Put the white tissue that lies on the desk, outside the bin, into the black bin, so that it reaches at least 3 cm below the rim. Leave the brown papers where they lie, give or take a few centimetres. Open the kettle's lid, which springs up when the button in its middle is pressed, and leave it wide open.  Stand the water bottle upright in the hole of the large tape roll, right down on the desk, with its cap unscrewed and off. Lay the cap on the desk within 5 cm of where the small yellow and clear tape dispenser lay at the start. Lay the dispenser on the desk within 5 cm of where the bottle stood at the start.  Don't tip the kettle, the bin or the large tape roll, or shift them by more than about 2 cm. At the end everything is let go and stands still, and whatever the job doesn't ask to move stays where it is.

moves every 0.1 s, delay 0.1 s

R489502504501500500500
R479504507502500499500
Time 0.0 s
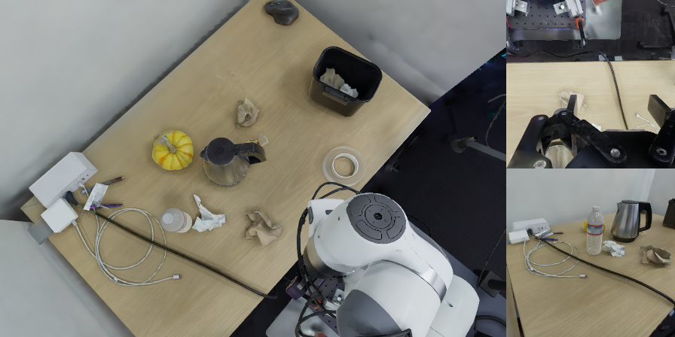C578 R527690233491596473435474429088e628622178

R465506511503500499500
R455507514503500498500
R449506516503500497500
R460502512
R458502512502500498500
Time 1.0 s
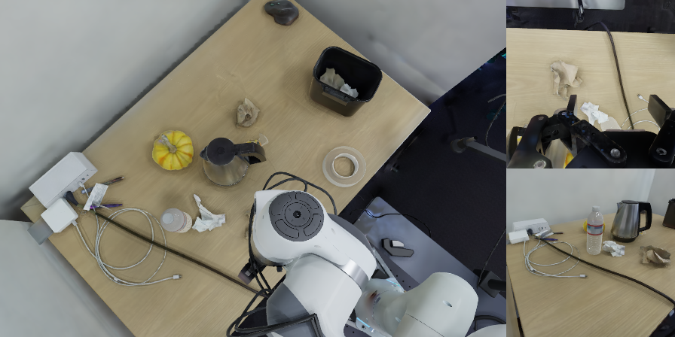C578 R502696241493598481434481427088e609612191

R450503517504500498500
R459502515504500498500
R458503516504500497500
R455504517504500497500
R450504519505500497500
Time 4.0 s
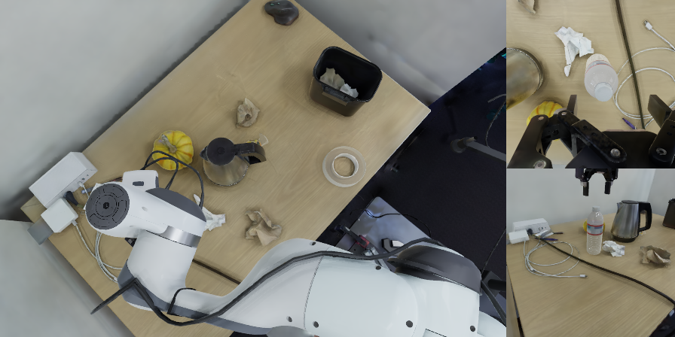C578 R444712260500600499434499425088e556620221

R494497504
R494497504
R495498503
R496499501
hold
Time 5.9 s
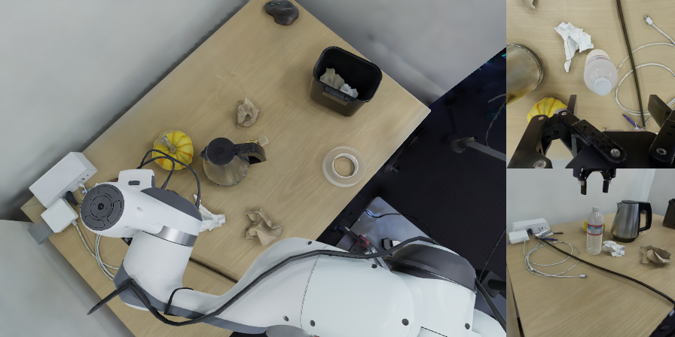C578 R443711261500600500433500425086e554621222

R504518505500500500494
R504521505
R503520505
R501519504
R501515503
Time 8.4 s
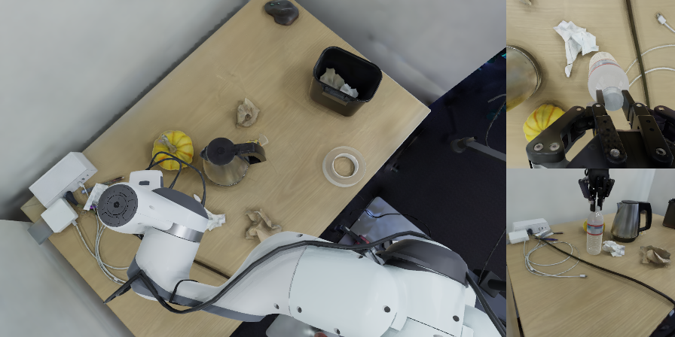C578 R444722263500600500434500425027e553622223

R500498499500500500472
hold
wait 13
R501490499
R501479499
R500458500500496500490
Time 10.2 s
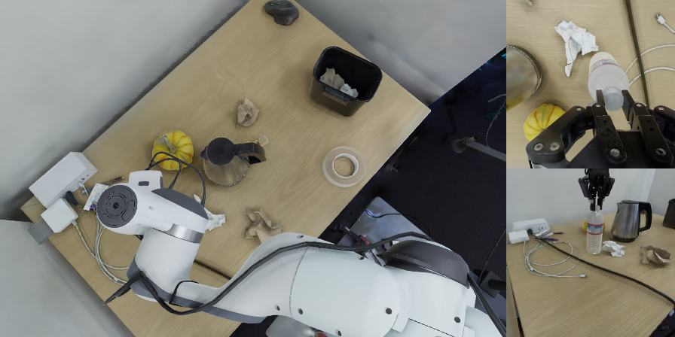C578 R444721263500600500434501425027e554621222

R499440500500493500490
R500427501499490500490
R501422501499488501490
R512427505498487501490
R523434510498487501490
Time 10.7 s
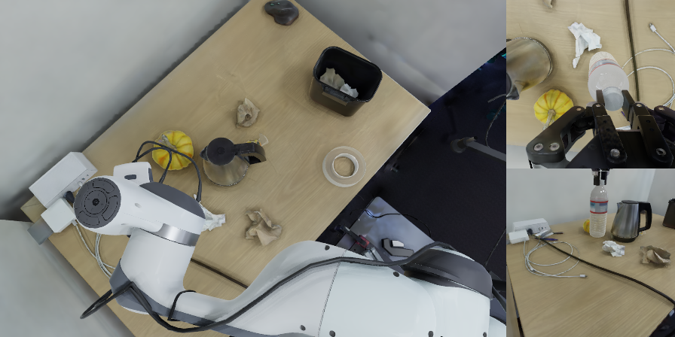C578 R447696263501600502443502418027e560618219

R533455515498488500490
R539473518498490500490
R541487517498490500490
R530498511498493501490
R532505509498493501490
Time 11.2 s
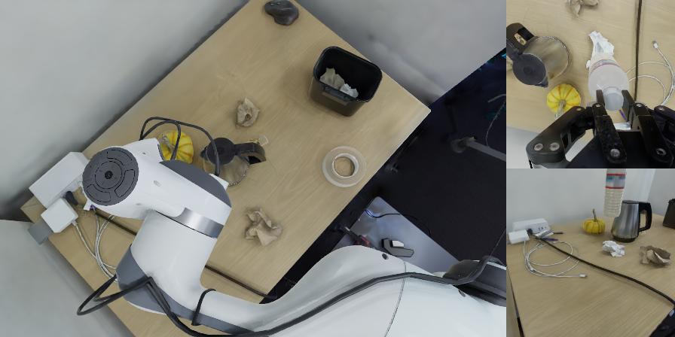C578 R460682269501600501454502411027e569614216

R535508510499493501490
R540510512499492501490
R530508511500494502490
R530508512500494503490
R532509512500493504490
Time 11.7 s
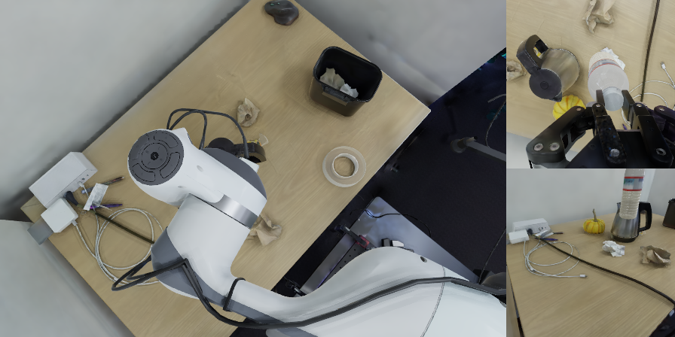C578 R474684273504600500461501408027e576611212

R537510514500492504490
R528508512501494503490
R530508512501494503490
R531508513501493503490
R536509515501492504490
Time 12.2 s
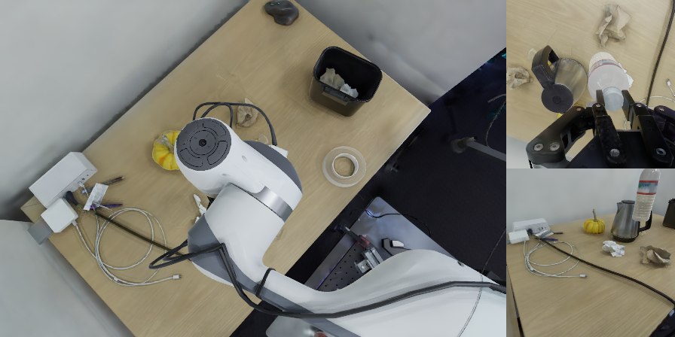C578 R487687277503600499469500405027e584610209

R527507513501494504490
R529507513501494504490
R530507513501493503490
R535508516501492503490
R526507514502494503490
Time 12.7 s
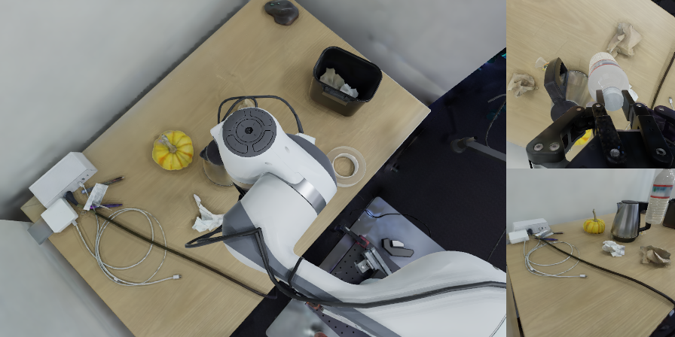C578 R501690282503600498478499402027e591609205

R528507515502494503490
R531507516502493503490
R536507518503492503490
R528505517503494502490
R530505518504494502490
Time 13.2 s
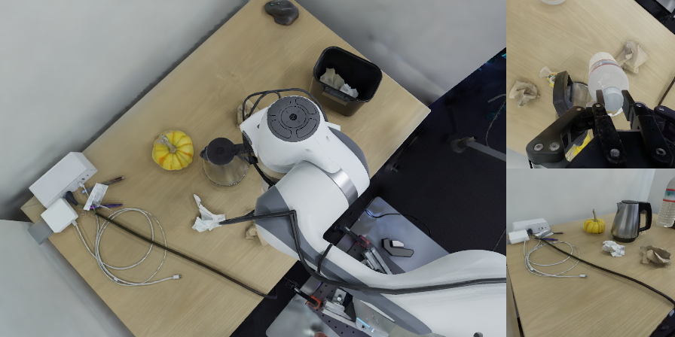C578 R514693286501600497485497401027e596609202

R532505519504493501490
R538507521504492501490
R530505519504494501490
R532505520504493501490
R534505520505493501490
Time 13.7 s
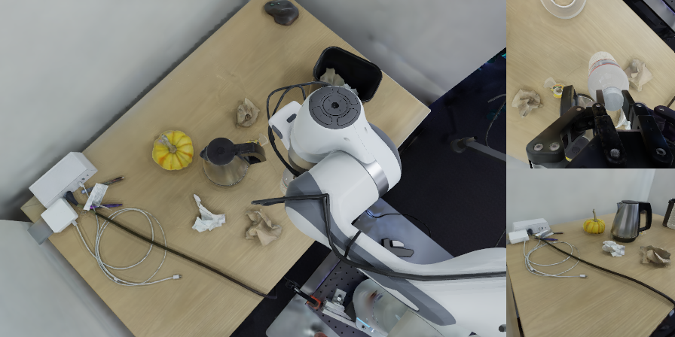C578 R527695290500600496493496400027e601610199

R539505523505492500490
R530504519505494500490
R532503520504493500490
R533504521504492500490
R539505524505492500490
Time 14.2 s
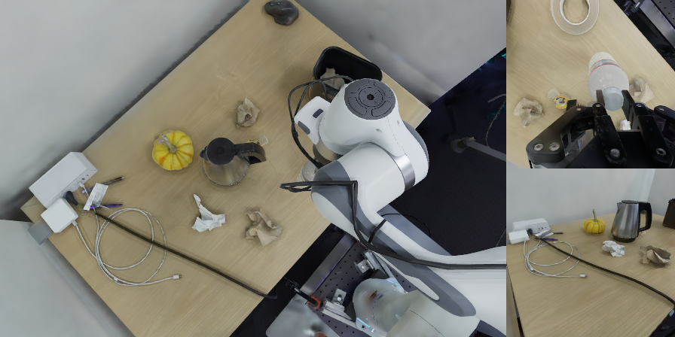C578 R540698294500600496502496400027e605610198

R531503521505494500490
R533504521505494500490
R534504521504492500490
R539506523504491500490
R531504521505494500490
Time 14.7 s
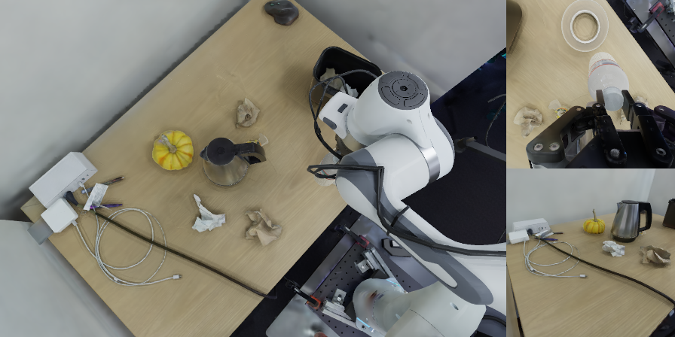C578 R554701299500600496511496401027e607611197

R530506521505494500490
R527506520505494500490
R527507519505494499490
R525506519505495499490
R522505518504495499490
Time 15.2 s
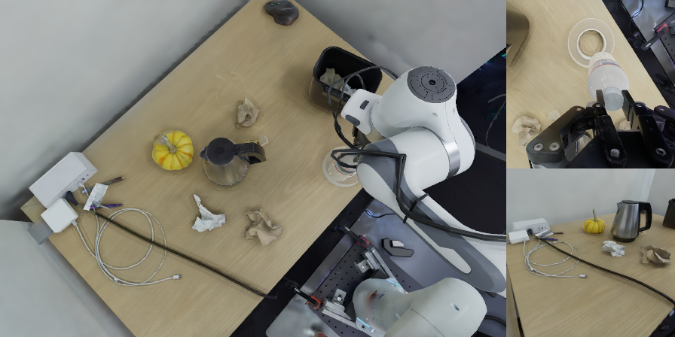C578 R564705303499600497517497402027e609611197

R514501515504497499490
R511502515504497499490
R508504515505497499490
R508505515505497499490
R509506515504498498490
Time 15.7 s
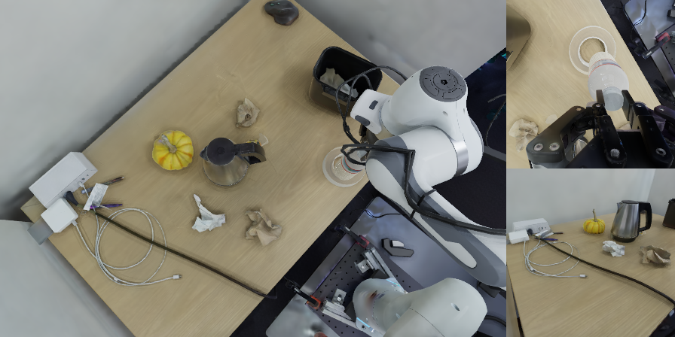C578 R568707304499600497521497402027e610611197

R509506515504498498490
R509506516504498498490
R508505516504498498490
R507503516504499498490
R505501515504499498490
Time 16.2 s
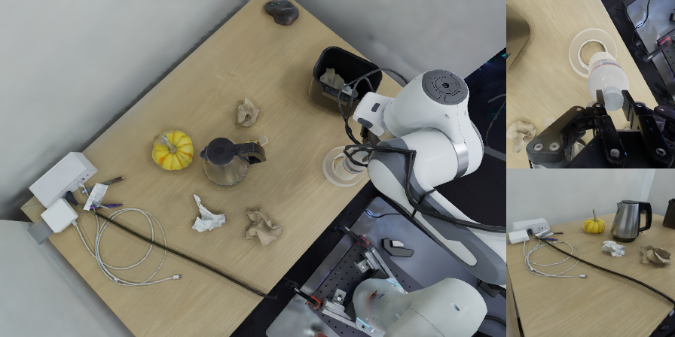C578 R570709304498600497523497403027e610611197

R505500515504499498490
R504499515504499498490
R504499515504500498490
R504499513503500498490
R502499509
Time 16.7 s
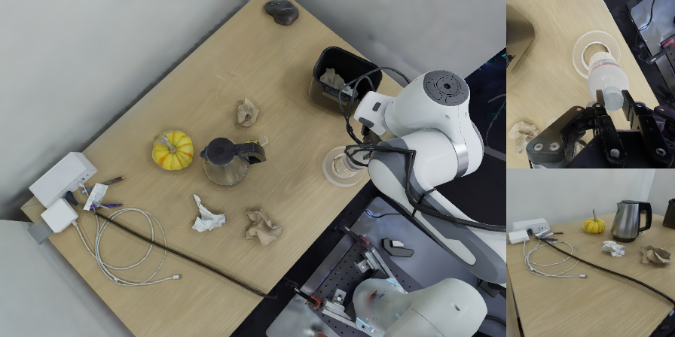C578 R571710306499600499523500403027e610611197

R501499506
R499497504
R499497503
R499497502
hold
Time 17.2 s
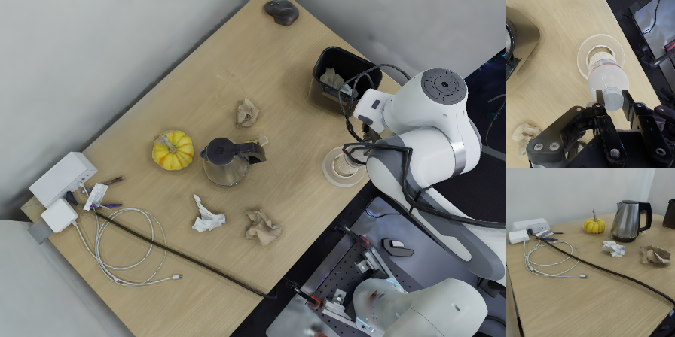C578 R571710308500600501523501403027e608611198

hold
R500500498
R500500497
R500500497
R500500497
R500500497
R500500498
hold
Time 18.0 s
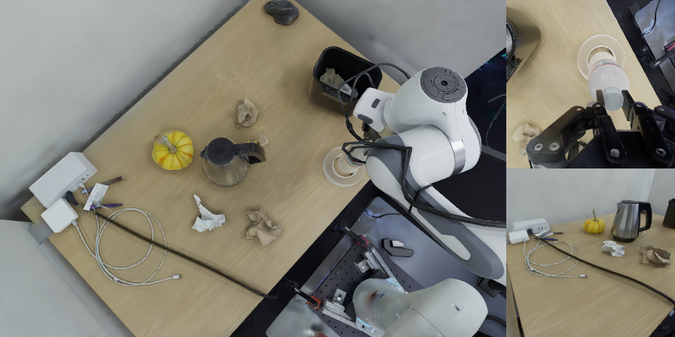C578 R571709308500600500523500403027e608611199

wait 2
R500502500
R500505500
R500506500
R501509500
R501512501
R500512501
R500514501
R499515502
R499514502
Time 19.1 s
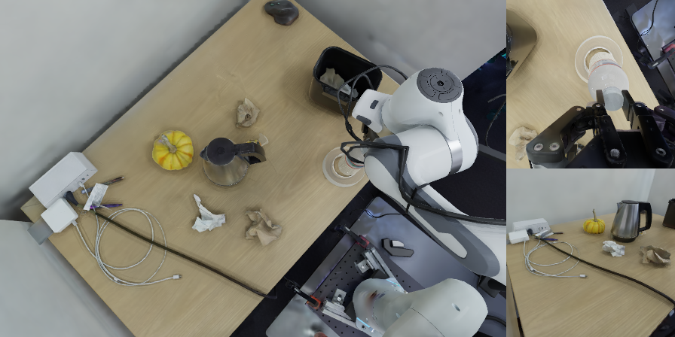C578 R571712308501600499523498403027e607611199

R499514502
R499514503
R499513503
R500514503
R500515502
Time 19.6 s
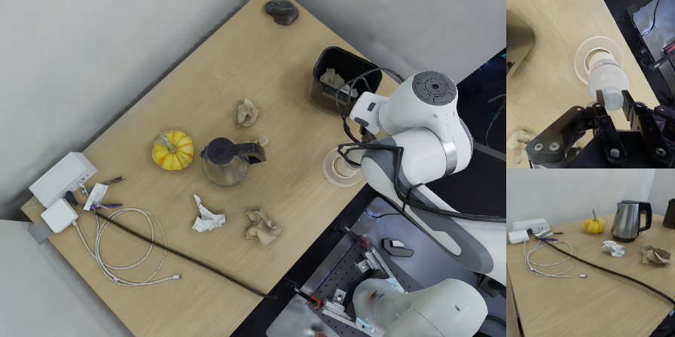C578 R571715308502600499523498403027e606610200

R499514502
R499514502
R499514502
R499513502
R499515501
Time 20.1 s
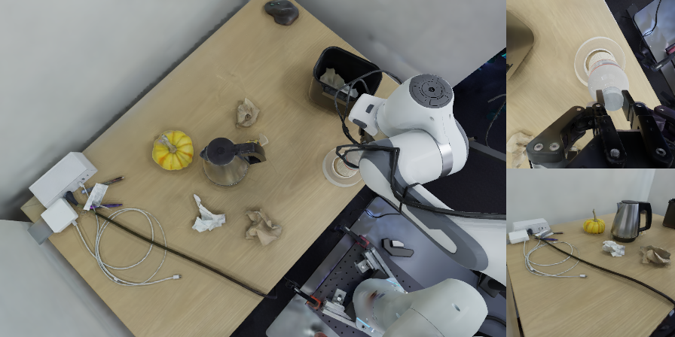C578 R571718308502600499523499403027e606610201

R499515501
R499514501
R498514501
R498515502
R498514501
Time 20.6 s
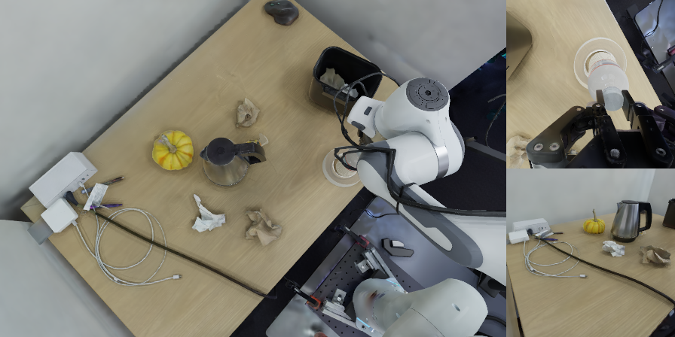C578 R571721308502600499523499403027e605610203

R498511501
R498509501
R498507501
R498506501
R498506501
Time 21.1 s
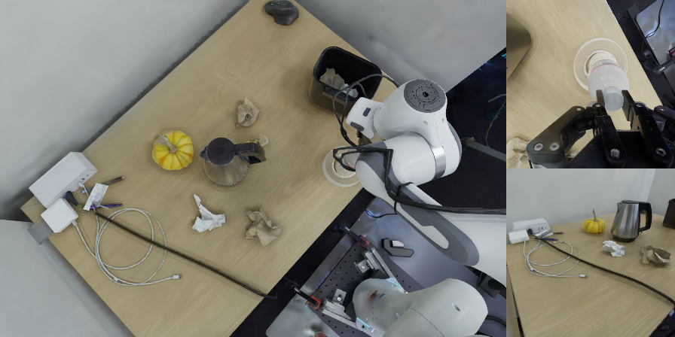C578 R572722308502600499523499403027e604610203

R497505500
R496503499
R496503498
R497503498
R500500500
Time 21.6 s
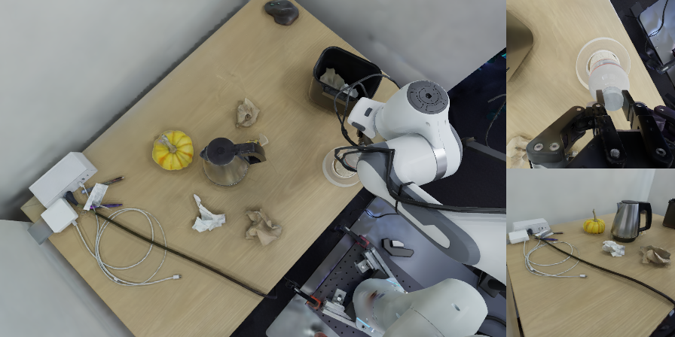C578 R572723309500600500523500403027e605610203

hold
hold
hold
hold
hold
R499500500500500500539
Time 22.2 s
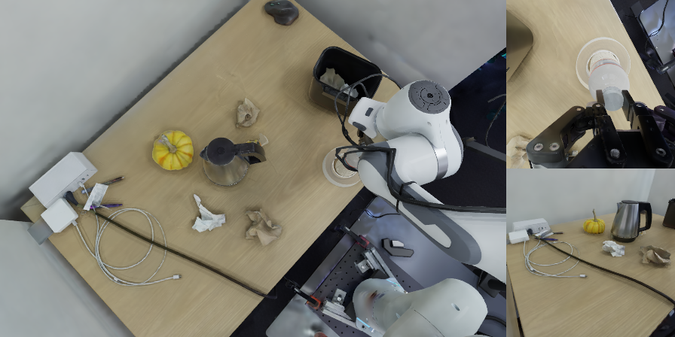C578 R572723309500600500523500403027e605610203

R499500500500500500539
R499500500500500500538
R501500500500500499530
R502500499500500499521
R502500499500500499513
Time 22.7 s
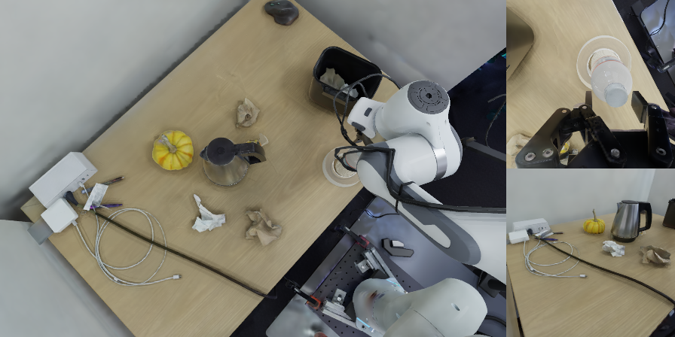C578 R571722309500600500523501403062e605610203

R502500499
R502500499
R502500500
R502500500
R502500500
R502500500
R502500500
R502500500
R502488500
R502477500
R488472503498496501500
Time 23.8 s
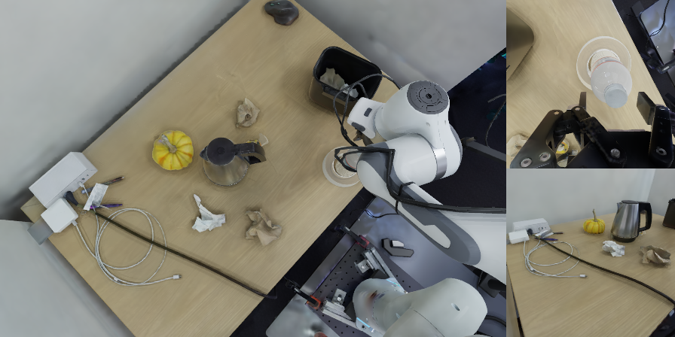C578 R571722309500600500524500403066e605610203

R473469507497491504500
R466474508496489505500
R457487510494487506500
R454500512493486506500
R451509516492485505500
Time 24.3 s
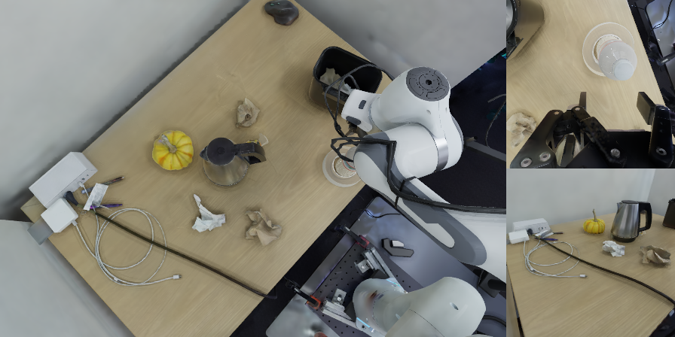C578 R561714310495600498535500407066e604610205

R462511515493488504500
R462514517494488504500
R460514517494487504500
R455515518493485505500
R462512516494488504500
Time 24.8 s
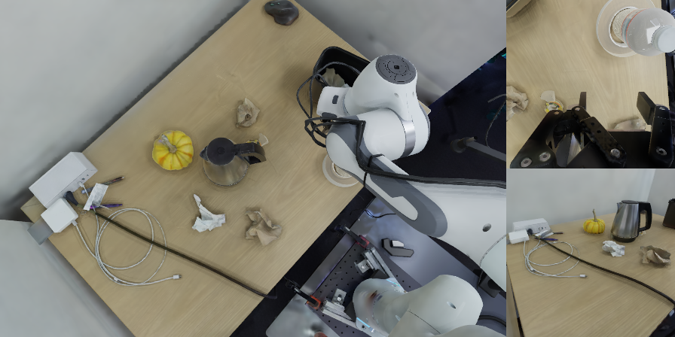C578 R547719314491599491550497414066e594610215

R461513517494488504500
R459514518494487505500
R454515518494485506500
R461512516495488505500
R459514516494488505500
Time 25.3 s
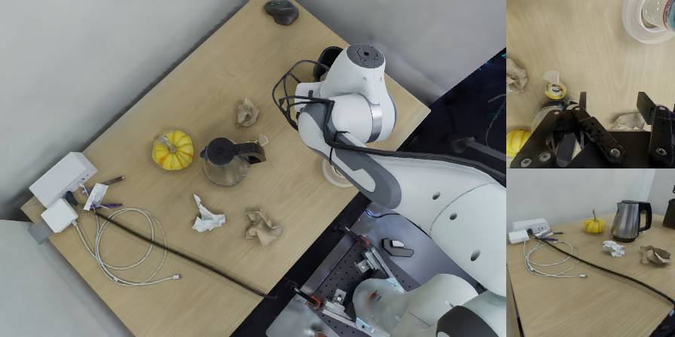C578 R534725318487598485563496422066e582613225

R455515516494487505500
R450517517494485506500
R458514515495487505500
R458518516494487505500
R458521516494486506500
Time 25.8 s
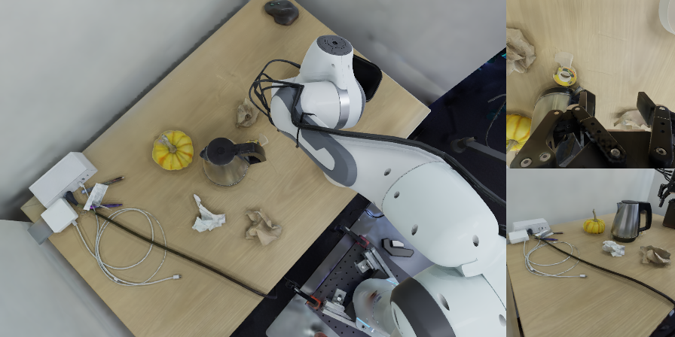C578 R521730321486596478574496433066e570618234

R454523517493485507500
R462520515494488506500
R464524514494488506500
R467526513494488506500
R469526511494489506500
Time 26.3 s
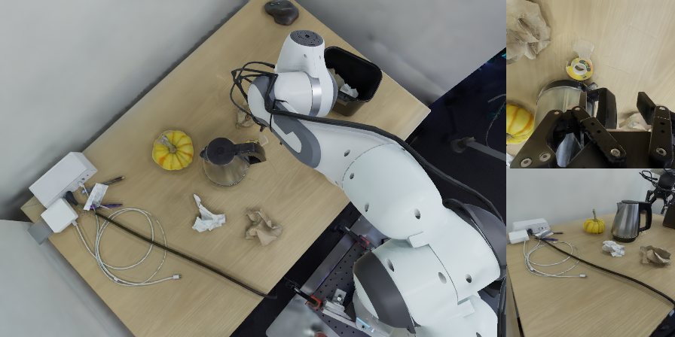C578 R510739324485594471584496445066e561626242

R472524510495490506500
R475520509495491506500
R479516507496493505500
R483513505496494505500
R485511504496495505500
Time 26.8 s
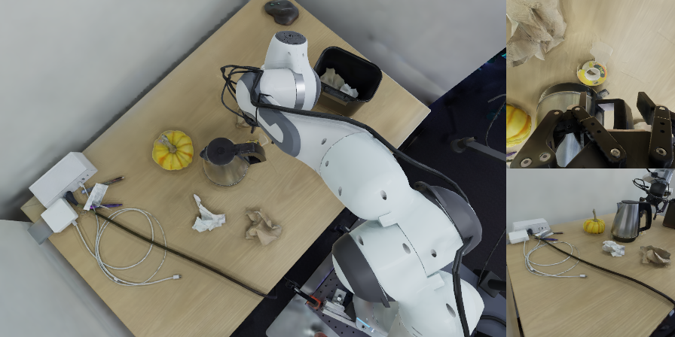C578 R505747326486593466589497454066e556633249

R486509503496495505500
R487509502496496505500
R487509502496496505500
R487509501496496505500
R488507501497497504500
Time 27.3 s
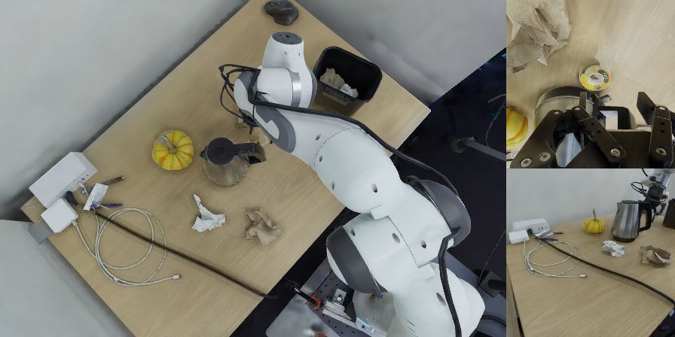C578 R505750327486592464591497458066e555636251

R488504501497498504500
R488501500497499504500
R488499500497499504500
R489499500497499504500
R489499500498499504500
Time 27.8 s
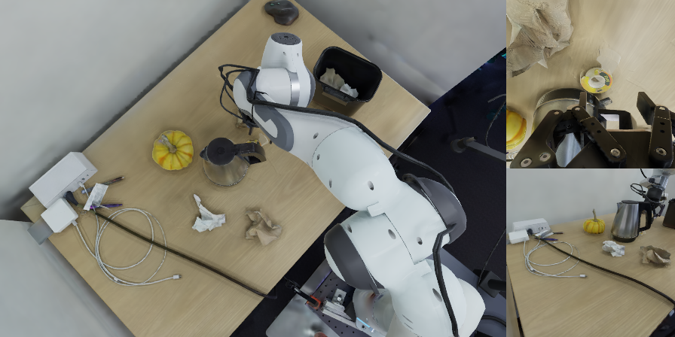C578 R504751327485592463591498459066e554637253

R491501501498499503500
R494501501
R497501500
hold
hold
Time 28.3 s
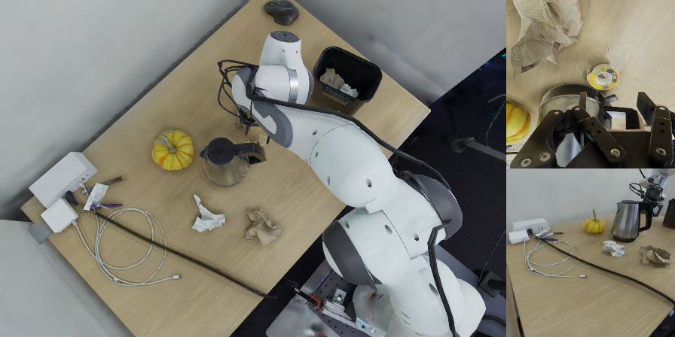C578 R501751327483591461592500460066e554639254

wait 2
R499507499502503499500
R496516498503506499500
R495523497503507498500
R495527495503507498500
R497526495503506498500
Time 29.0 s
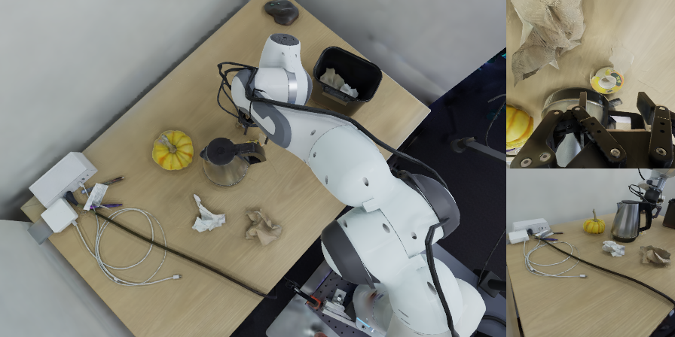C578 R500755327482591462590500457066e553640254

R498520495503505498500
R499516496503504498500
R499513496502503498500
R500510497502503498500
R500510497502503498500
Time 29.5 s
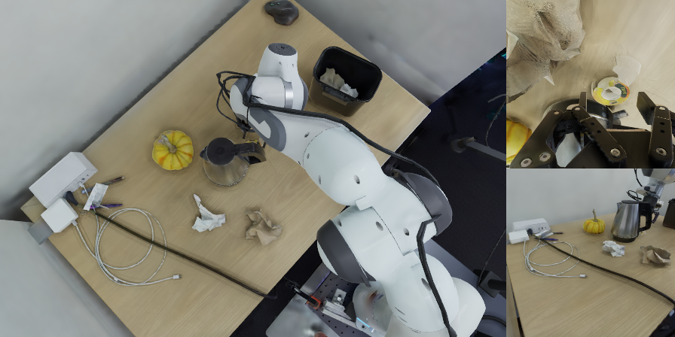C578 R499761326482591463590500456066e552642255

R500511497502503498500
R500512497502503498500
R500513497502503499500
R500510497503503499500
R501508497503502499500
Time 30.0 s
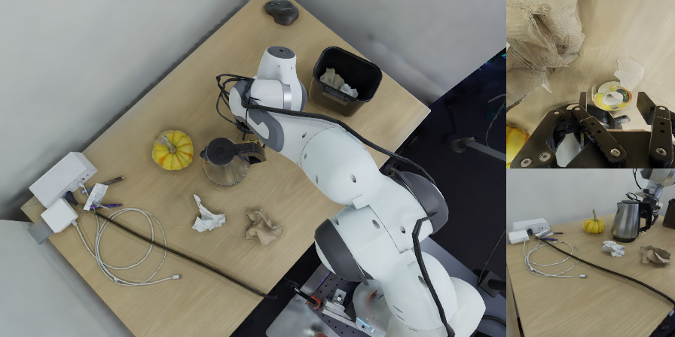C578 R499764326482591463589500455066e551643255

R501505498502502499500
R501503498502502499500
R501503498502502499460
R501503498502502499460
R501502497502502499460
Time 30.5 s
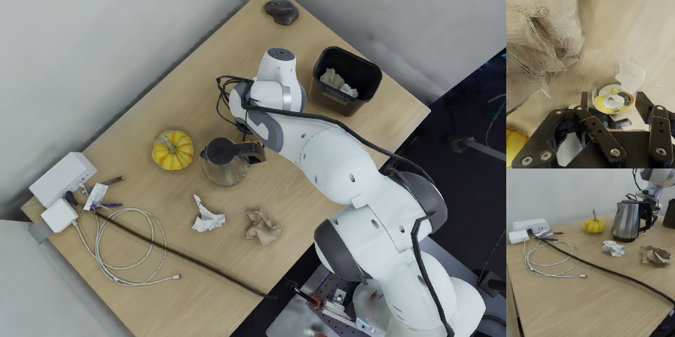C578 R499765326482592464589500454053e551643255

R501500497501501499460
R501498497501501499460
R502498498501501499460
R502498498500500499460
R502498498500500499460
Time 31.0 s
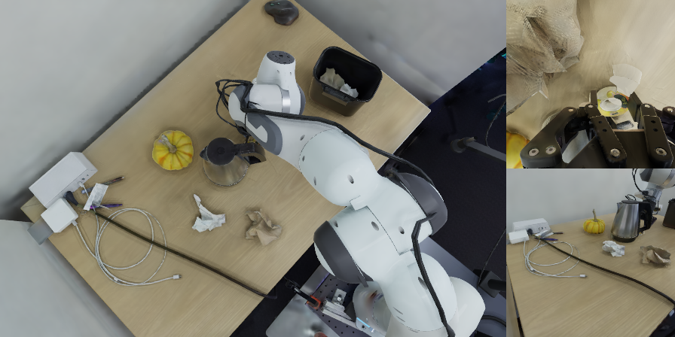C578 R498766325482592466588500453042e551642255

R503498500
R503498501
R502498501
R501498501
hold
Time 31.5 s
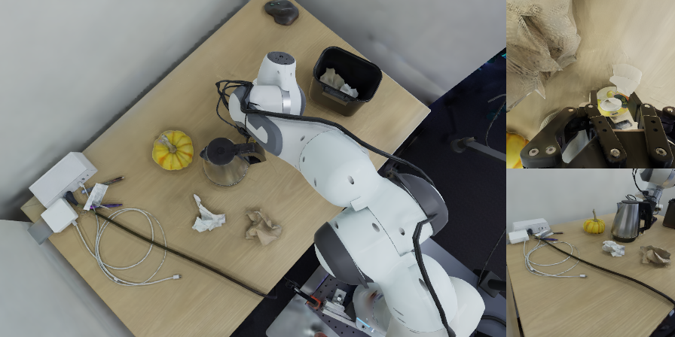C578 R499765325482592466588500453042e551642254

hold
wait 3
R502489502
R503477504
R504455508
R505437510
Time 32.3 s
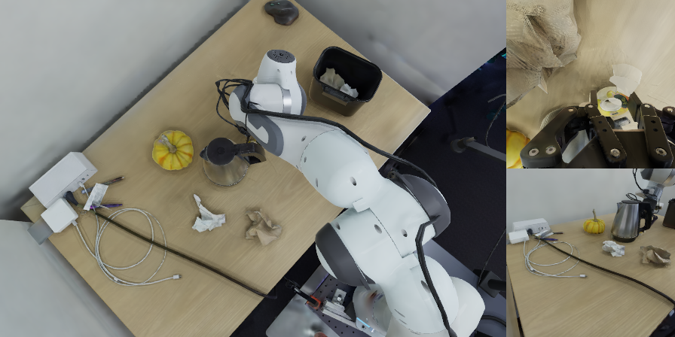C578 R500761326483593466588499453042e552639253

R505424512
R505418513499501501490
R504418511499506501490
R503420510499511501490
R499422504499514500490
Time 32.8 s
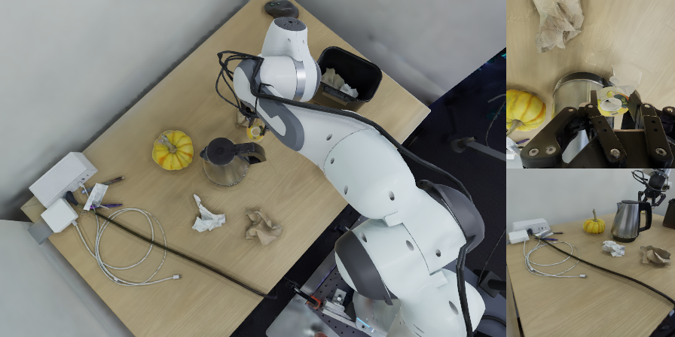C578 R501731330480593468586500449042e559631248

R495423499499515500490
R483429487499516500490
R473434477499516500490
R466453469499514500490
R464471464499512499490
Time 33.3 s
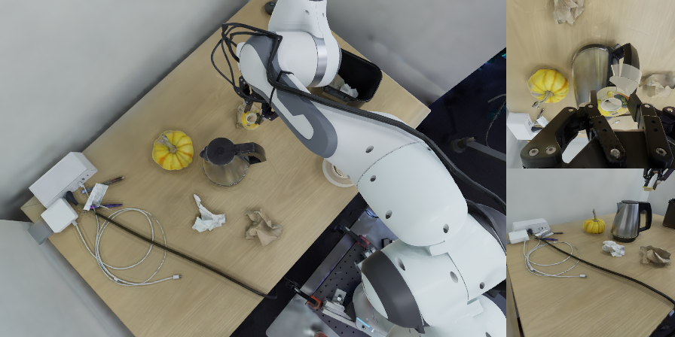C578 R496704326473592472574501432042e565623240

R465486463499511499490
R474497474500508500490
R474503475501509500490
R473506474501509500490
R468506470501510501490
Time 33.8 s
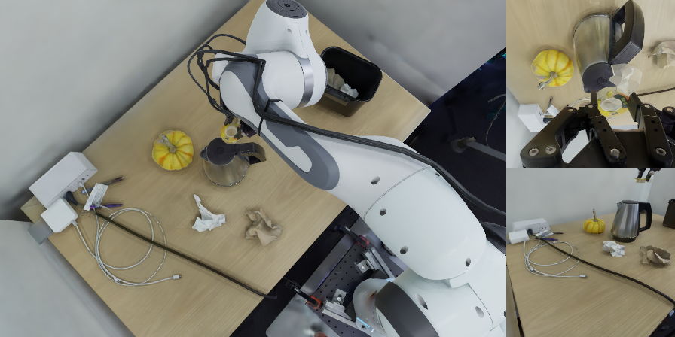C578 R484700314471592474565499424042e567618232

R473504474501508501490
R473504473501509501490
R472504473501510501490
R468506470501511501490
R474505475501508501490
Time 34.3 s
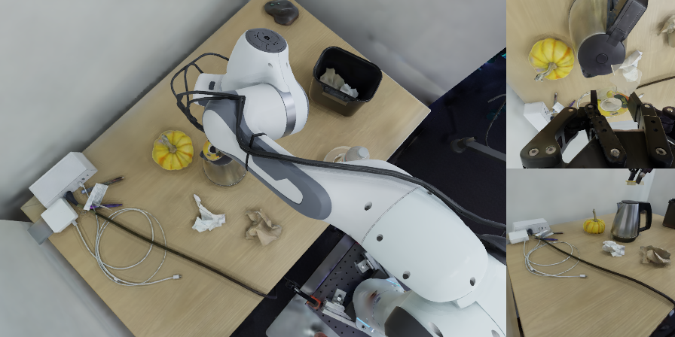C578 R473702303469592478556499417042e568616227

R472505474501508501490
R471505474501509501490
R468505471501511501490
R473504476501509501490
R473506475501509501490
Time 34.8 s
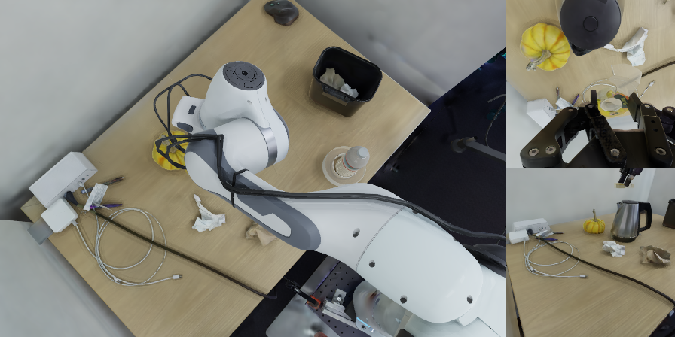C578 R462705292467592481547499412042e568615223

R472508475501509501490
R469510473501510501490
R474508478501508501490
R474512478501509501490
R474516478501510501490
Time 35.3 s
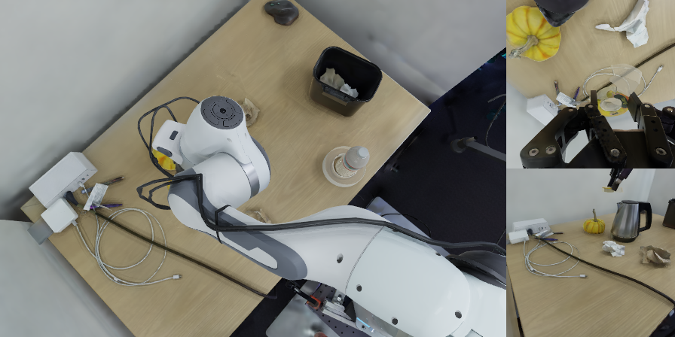C578 R453708282465592485538499407042e566615220

R471520476501511500490
R476518481501508500490
R475524483501508500490
R475530486501509500490
R473537486501511500490
